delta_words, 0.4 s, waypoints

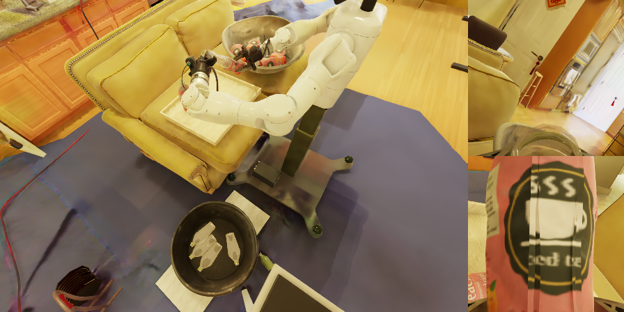R -8 741 1039, -88 28 -37, -46 -42 78, 48. L -138 558 875, 4 -4 100, 82 -56 -6, 29. Camera 1127, -2 85 52, 100 2 0

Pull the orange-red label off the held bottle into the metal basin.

R right 32 up 5 away 53 tipaway 4 cw 1 tipright 4 close 30 L left 19 down 9 near 61 tipnear 9 ccw 3 tipleft 3 close 10
